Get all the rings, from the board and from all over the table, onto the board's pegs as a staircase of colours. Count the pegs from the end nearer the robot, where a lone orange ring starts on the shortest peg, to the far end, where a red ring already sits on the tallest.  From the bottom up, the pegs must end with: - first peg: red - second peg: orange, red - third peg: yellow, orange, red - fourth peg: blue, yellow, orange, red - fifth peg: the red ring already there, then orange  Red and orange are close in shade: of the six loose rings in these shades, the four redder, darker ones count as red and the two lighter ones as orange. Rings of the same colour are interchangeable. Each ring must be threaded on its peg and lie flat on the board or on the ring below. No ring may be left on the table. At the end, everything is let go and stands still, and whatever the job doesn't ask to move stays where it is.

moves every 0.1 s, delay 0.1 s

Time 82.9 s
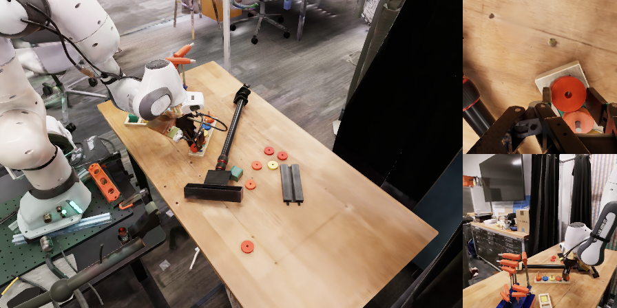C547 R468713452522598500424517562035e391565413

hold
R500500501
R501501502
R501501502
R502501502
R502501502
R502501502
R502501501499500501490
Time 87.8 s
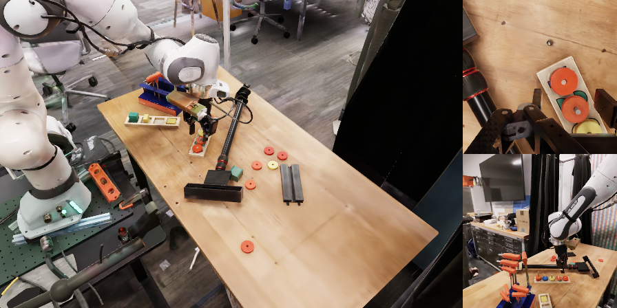C547 R472701454486598483422500563053e396568416

R576484499500522500500
R591498501499527501500
R600508503499530502500
R604514505499531502500
R606516507499532502500
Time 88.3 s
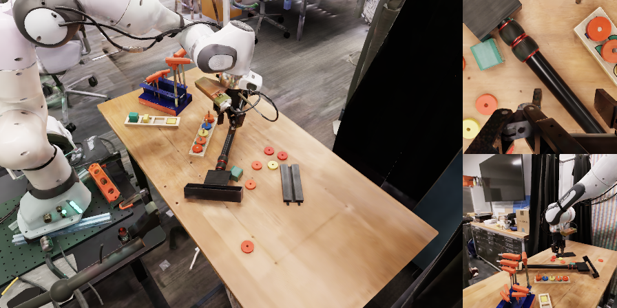C547 R498691452484598489441499581053e407574417

R600522507498530501500
R595527507498528501500
R574536507498522501500
R555542507498516501500
R535537505497510501500
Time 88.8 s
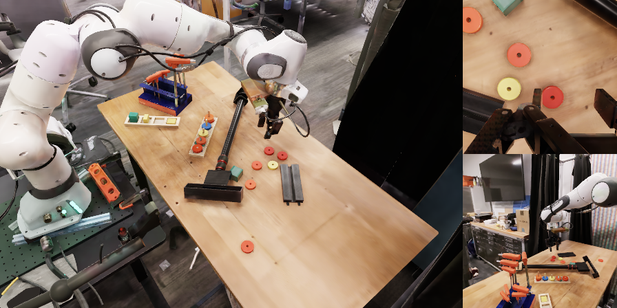C547 R528697452480598496469498595053e430595421

R521528504497507500500
R513515503497505499500
R508507502497504499500
R505502502497504499500
R504503501497504500500
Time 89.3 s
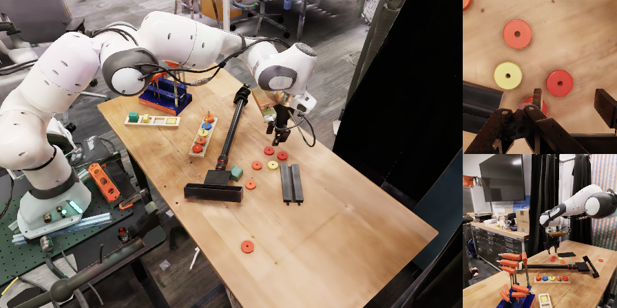C547 R534705453479598497474497596053e436605422

R503504501497504500500
R502506501497503500500
R502506501498502500500
R502505500
R502503499
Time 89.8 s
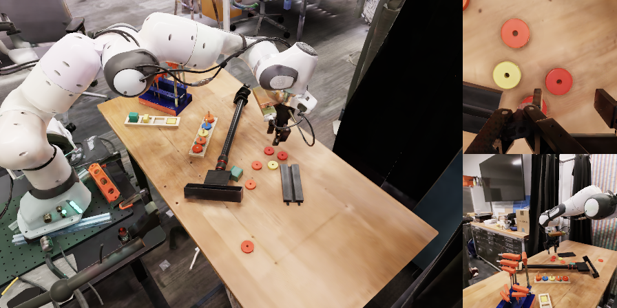C547 R535705454479598496476498597053e437606423

R501500498
R500499498
R500498498
R499498499
hold
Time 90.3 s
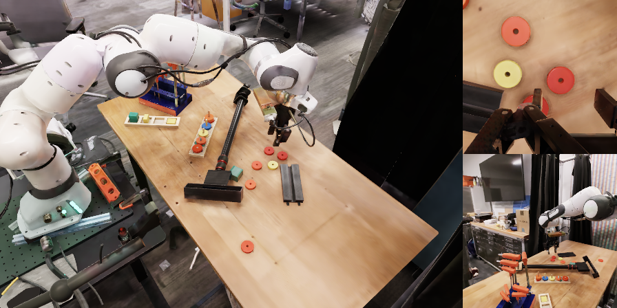C547 R535706454479598496477499597053e437608423

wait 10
R499501500
R500502500
R499509500
R498516500
R497525499
R498532500
R501534501
R502534501
R504526502
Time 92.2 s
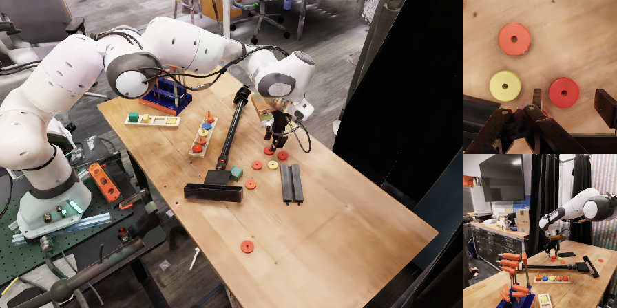C547 R532712453477597495477500597053e438608423

R506519502
R507512502500500497500
R507508502500500497500
R507507502500500497495
R507507502500500497495
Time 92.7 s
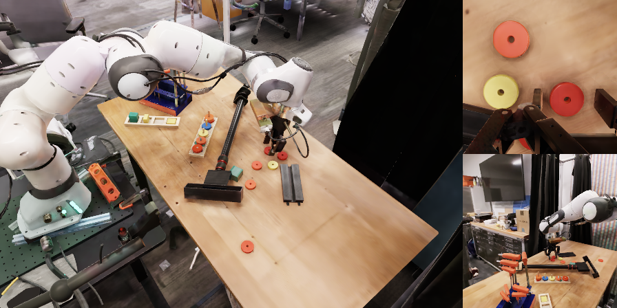C547 R532717453477597495477500597052e438610424

R506507501500500497494
R506507501
R505506500
R504504500
R503503500500500499460
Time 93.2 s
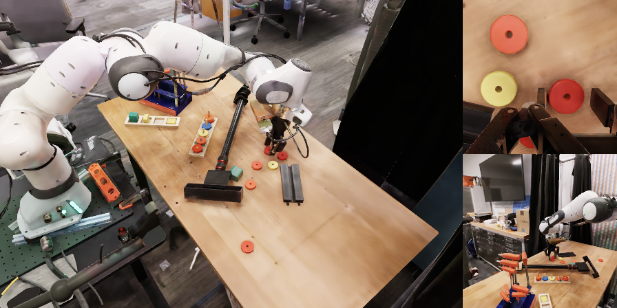C547 R533718453479598496477499597045e438610424

R502501499499500500460
R501498499499500500460
R501496499499500500465
R501486499500500500465
R501475499500501500465
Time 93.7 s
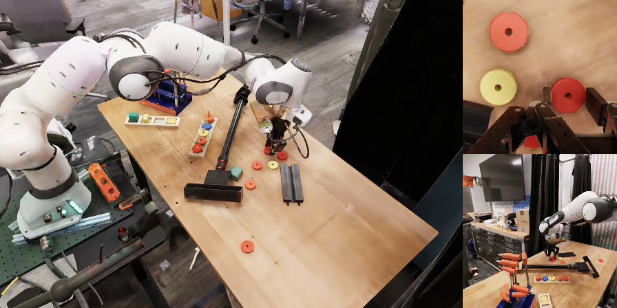C547 R533718453480598495476500597035e438609424

R500458499
R498445499
R487439499500498500490
R478439500500495499490
R455452502500489496490
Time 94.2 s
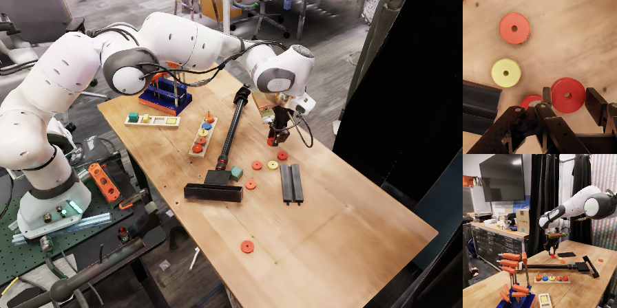C547 R535705454483598496476500597035e435604423

R453469501500489497490
R435478503501484494490
R420486503502478491490
R430491500501481493490
R415492499501479492490
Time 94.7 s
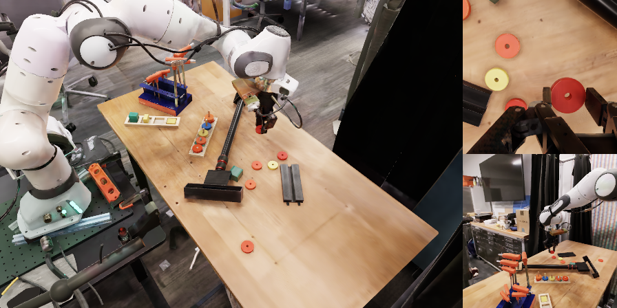C547 R522696458492600494461502592035e422586422

R406494499502475489490
R397494501502471486490
R392498500502470485490
R392502499502471484490
R410513496502476487490
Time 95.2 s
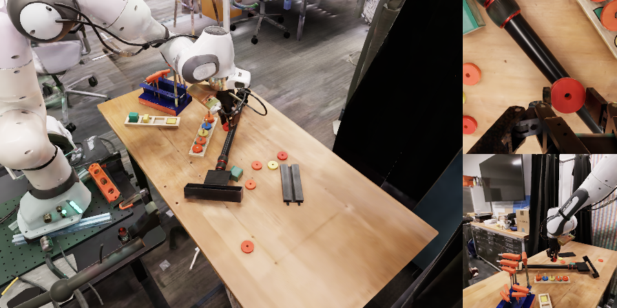C547 R493697463509600497435508576035e400570418

R428521493502481489490
R456525492501488493490
R478525493501493496490
R493517496501498498490
R502510498
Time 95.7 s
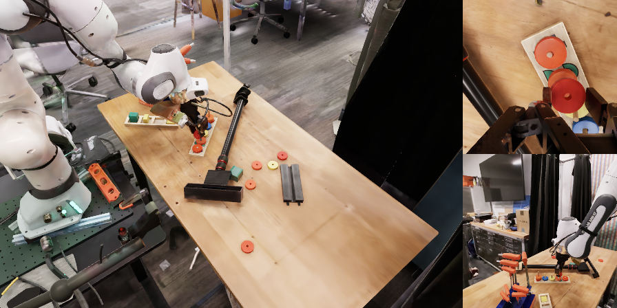C547 R469707463520598501422515561035e388565415

R506505498
R506501499
R506499499
R506498499
R506498499
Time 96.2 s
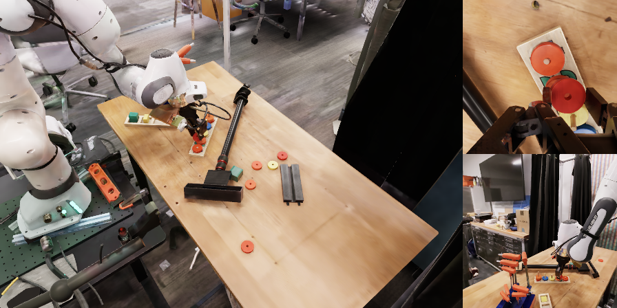C547 R469709462520598502422515560035e390566415

R506498499
R506498499
R506498499
R504499499
R502500500
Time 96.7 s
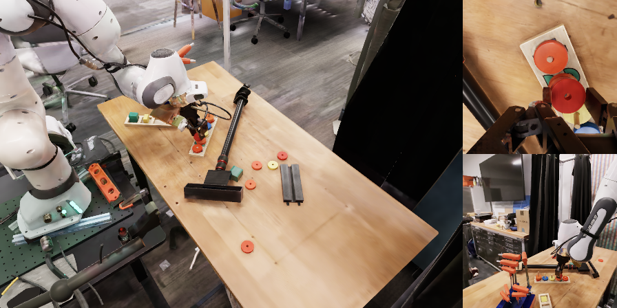C547 R470709462521598502422515561035e390566415

hold
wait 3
R499502500
R499503500
R499504500
R499504501
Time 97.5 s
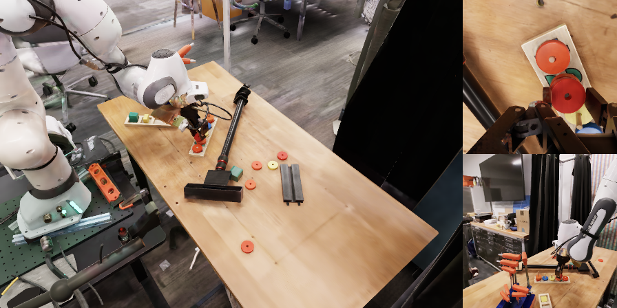C547 R470709462521598502422515561035e391566415

R500503501
hold
hold
hold
hold
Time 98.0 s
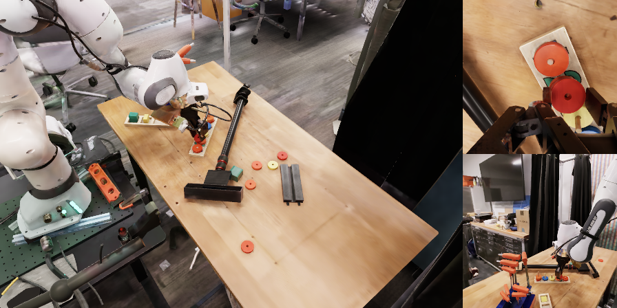C547 R470710462520598501422515561035e391566416

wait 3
R501501500
R502501500
R502501501
R502501502
R503501502
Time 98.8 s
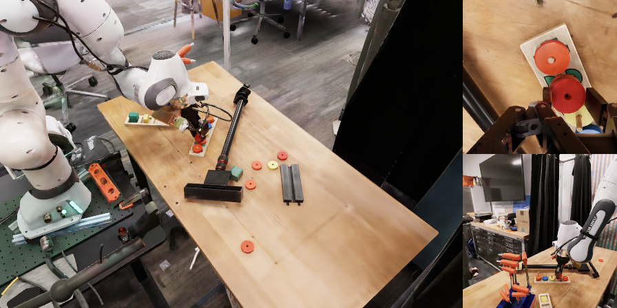C547 R471710462521598502423515561035e392566416

R503501502499501501490
R502501502
R502501501498500503490
R501501501497500504490
R500501501496500506490
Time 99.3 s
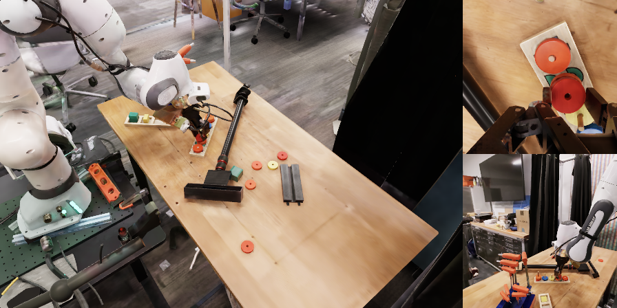C547 R472711463520598502423515562035e393567416

R499501501496500507490
R498501502496500508490
R497501502497499508490
R497502502497498509490
R497502502496498509490
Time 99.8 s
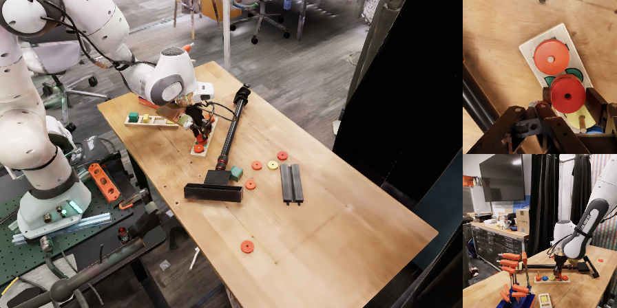C547 R472711463515599497423514562035e394567417

R497502501495498511490
R496502502494499513490
R496502502494499514490
R495502503494499515490
R495502504495498515490
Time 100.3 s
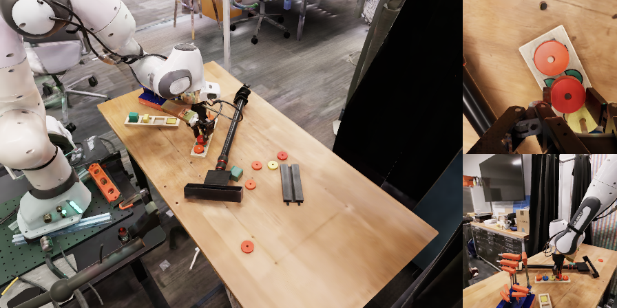C547 R472711462505599490422510562035e397569419

R495502504495498516490
R495502505496498514490
R494501505497499512490
R494501506499499510490
R493500506501499508490
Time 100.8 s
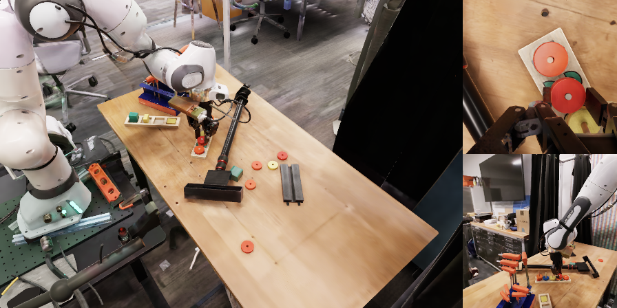C547 R473712461493598482421506561035e402571421

R493500506502498506490
R492500506502498505490
R492500506502498505490
R492500505502499504490
R494499504501499503490
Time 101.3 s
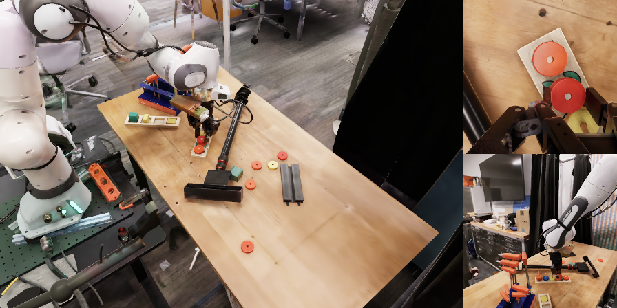C547 R472712462489598482421502561035e403572421

R496499502
R498499501
hold
hold
hold
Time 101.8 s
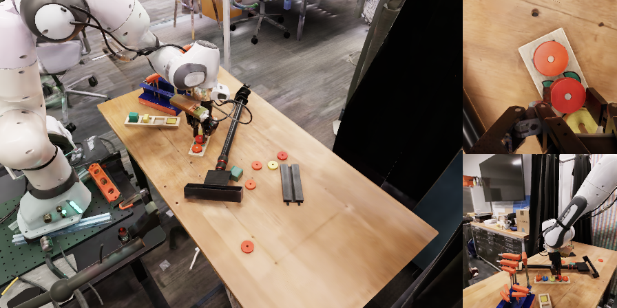C547 R471712463487598483420500560035e403572421

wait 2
R501499499500501500514
R501499499500500500509
R501497499500500500509
R500495499
R500485500
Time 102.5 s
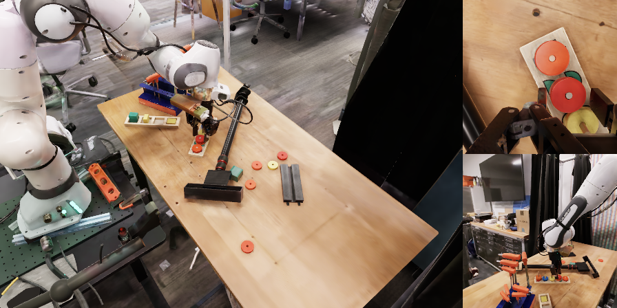C547 R471712463487598483420500560044e403572421

R499475500
R504462497500501499508
R508453494500501499508
R525455485500502499507
R540462477500504499500
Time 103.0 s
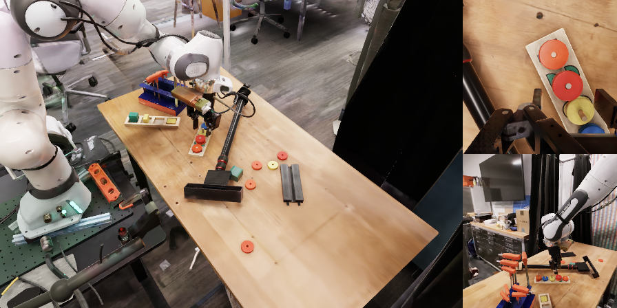C547 R474703462487598483421500561052e401570419

R559476467501506500500
R572489461501507500500
R581500459500508501500
R585508461500508501500
R583519466500507502500
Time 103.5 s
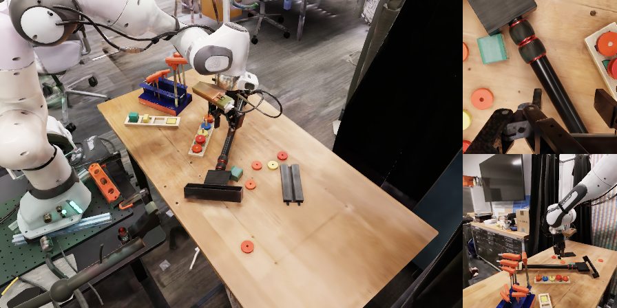C547 R495692448487598485426501567052e405573416

R581526470500507501500
R565534479500505501500
R551538486499504501500
R531532495
R518523500
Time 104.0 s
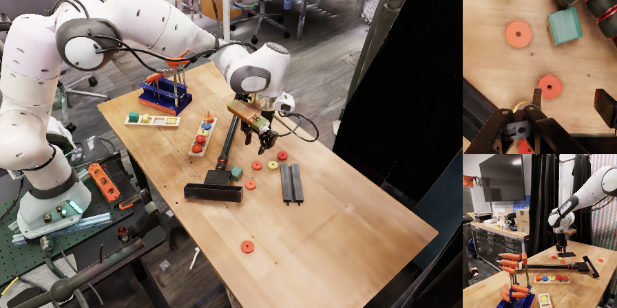C547 R519701437485598486432500573052e423585416

R510511502
R506503502
R504499501
R503499501
R502501501
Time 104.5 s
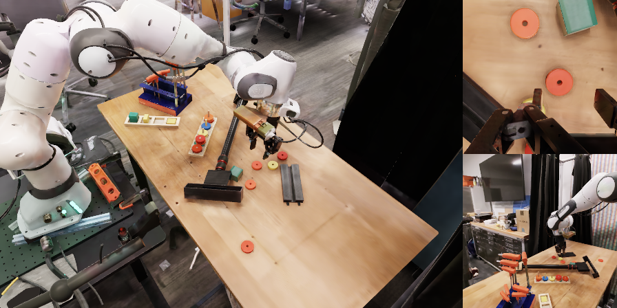C547 R522705437484598486432499573052e427589417

R501502501
R501502500
R501502500
hold
hold
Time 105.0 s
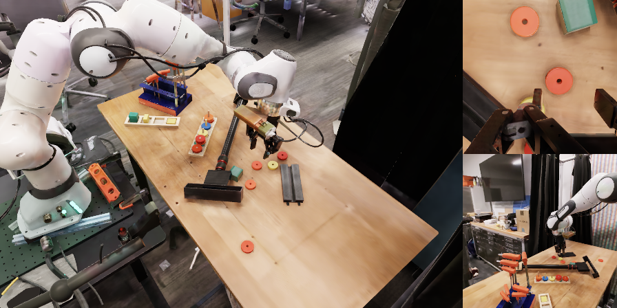C547 R522705437484598486432500573052e427590417

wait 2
R500501499
R501502500
R500509499
R500515499
R499524498
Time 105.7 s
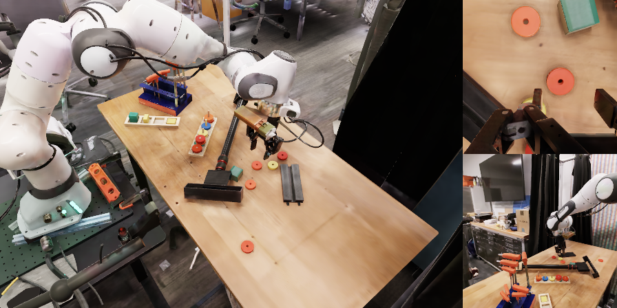C547 R522706437484598485432500573052e428591417

R500530498
R500531498
R500529498
R500521498
R500513499
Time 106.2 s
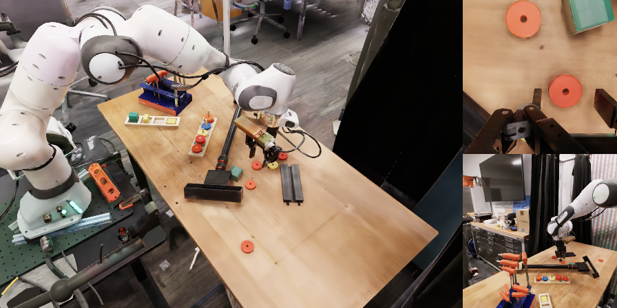C547 R522716436482597485432499573052e430594418

R500505499
hold
R500500500501500498495
R500500500501500498495
R500500500501500498493
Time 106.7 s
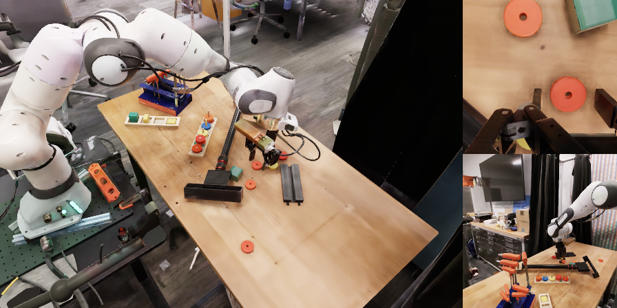C547 R522718436483597485432499573050e431595418

hold
R497500499
R497499499
R497498498500500499460
R498496499500500500460
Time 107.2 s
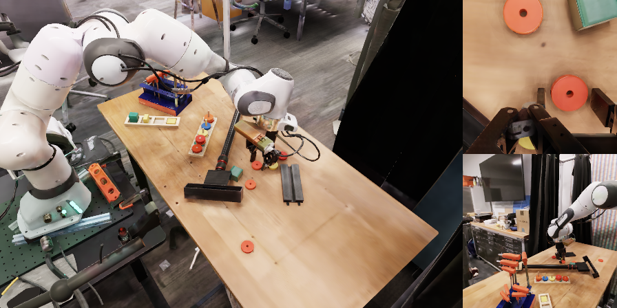C547 R522719436484598486432499573044e431595418

R498495499500500500460
R498495500500500500465
R499488500500500500465
R499480500500500500465
R499466500
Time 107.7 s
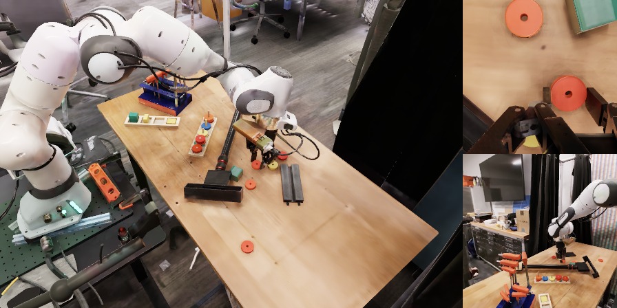C547 R522717436485598486432500573035e430593417

R498455500
R492449504
R487447507500499500490
R471457519502497498490
R456467528504496495490
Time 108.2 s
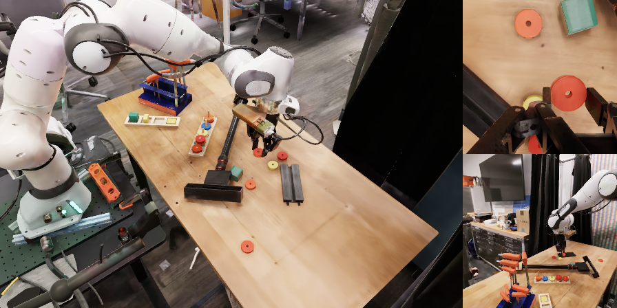C547 R522701437488598486432502573035e423586416

R438481539505495492490
R427490547506494489490
R419495550507494488490
R416497550508494487490
R418501547508494486490
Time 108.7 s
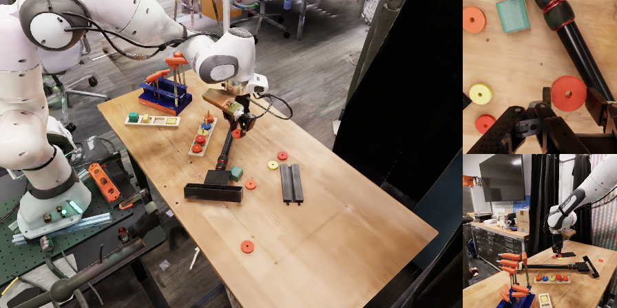C547 R502695453500600492426505567035e406573416

R421505545508494486490
R432514538507495488490
R444521532506495489490
R465524520503497492490
R482525512502498495490
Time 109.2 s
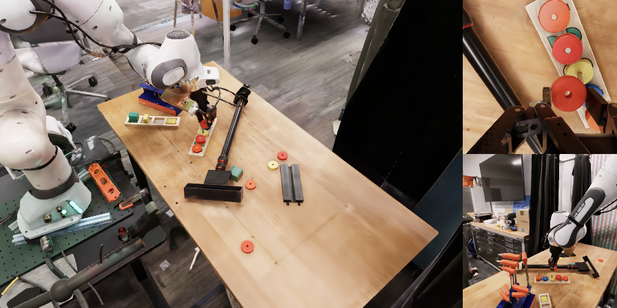C547 R475701470516599502423511563035e389565416

R497517507
R505512506
R509507506
R511504506
R510502506
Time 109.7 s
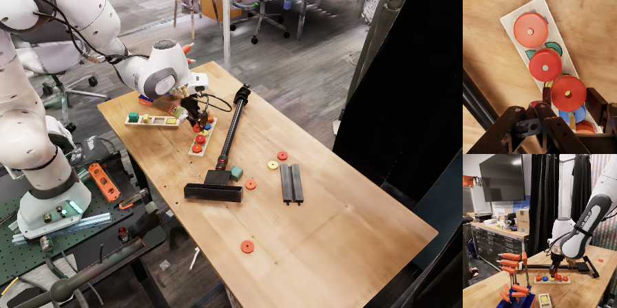C547 R469706471519598504422512562035e390566417

R510502507
R510502507
R510502507
R510502507
R508502506
R505501504
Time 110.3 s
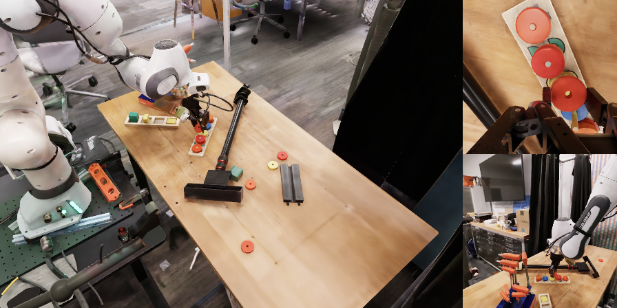C547 R471706472520598504422513562035e391566417

R502501502
hold
hold
R499499498
R499498498
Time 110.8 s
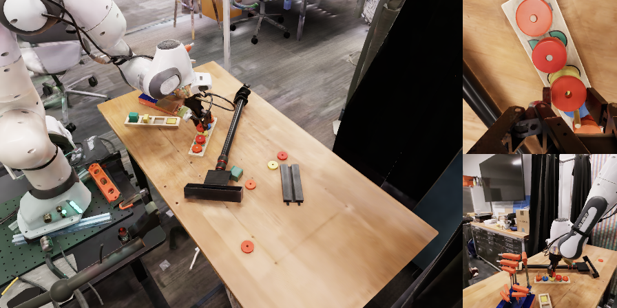C547 R472707473519598504422513562035e392567418

R499498498
R499498498
R499498498
R499498498
R499498499
R499498499
R499498499
R499498499
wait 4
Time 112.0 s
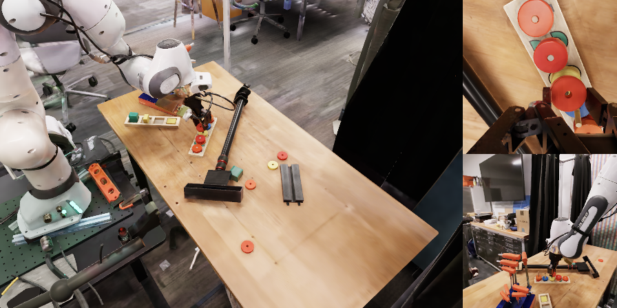C547 R472706472519598504422513562035e392567418

hold
R499503500
R499504501
R500506501
R500507501
R500507502
R501506502
R501506502
R501506502
R501506502
R502505502
R502504502
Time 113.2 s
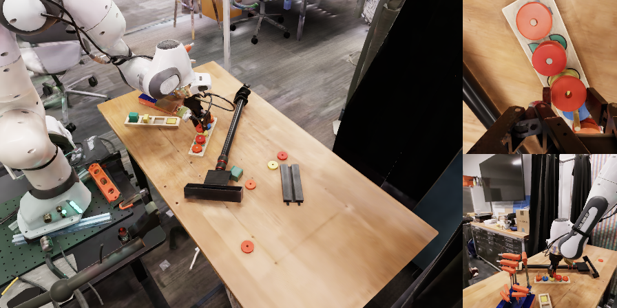C547 R472707472519598503422513562035e392567418

R503502503
R503501503
R503500502
R502499502
R502499501
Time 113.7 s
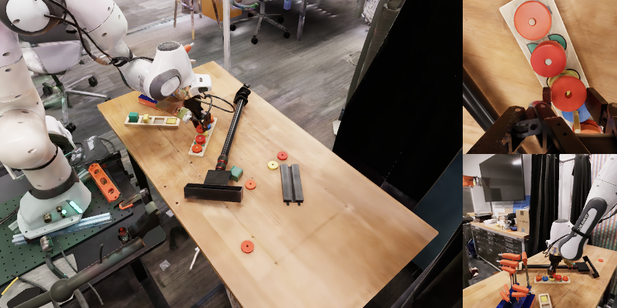C547 R472708473519598504422513562035e393567418

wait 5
R501500500
R501500501
R502501502
R502501502
R502501502
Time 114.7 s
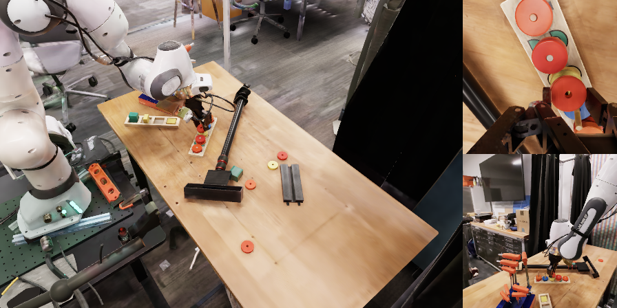C547 R473708473520598504422513562035e394567418

R502501501499500501490
R502501501499501502490
R501501501498500503490
R500501500497500504490
R500501500496500505490
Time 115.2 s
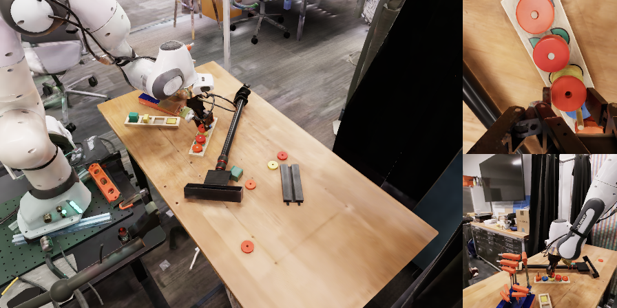C547 R474709474519598504422513562035e395568419

R499501501496500506490
R498501501496500507490
R497502502496500508490
R496502502496500509490
R496502502496499509490
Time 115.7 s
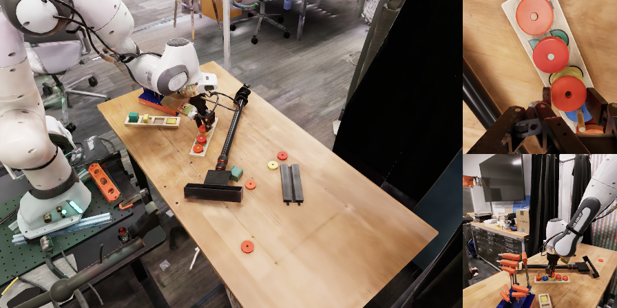C547 R474709473514599498423512562035e396569420

R496502502496499511490
R496503502495499512490
R496504502494499514490
R496505503494498515490
R496507504494498515490
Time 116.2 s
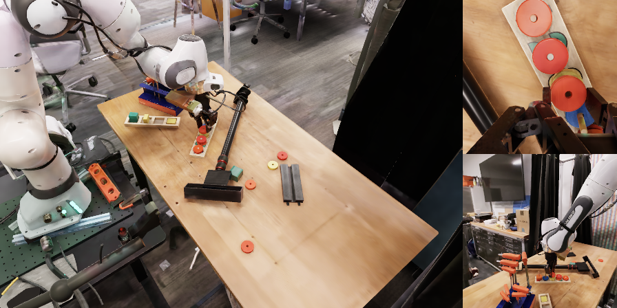C547 R474710472504599490422509562035e400571422

R496508505495499515490
R495508505496499513490
R495507506497499512490
R494504506499499509490
R494502506501499507490
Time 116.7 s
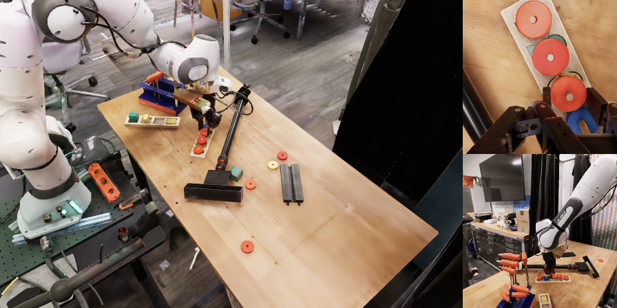C547 R475712472492598482421505562035e405574424

R493499506501498505490
R492499506502498505490
R492499506502498505490
R492499505502499505490
R493499505502499504490
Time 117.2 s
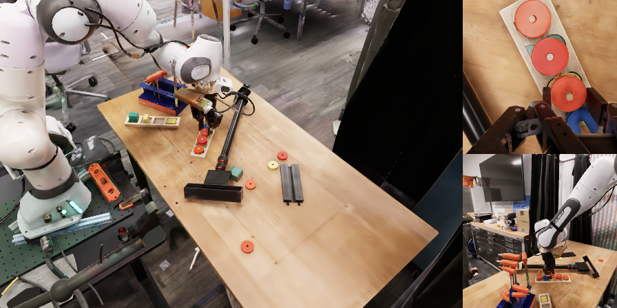C547 R475713472490598482421503561035e407575425

R496499503
R498499501
hold
hold
hold
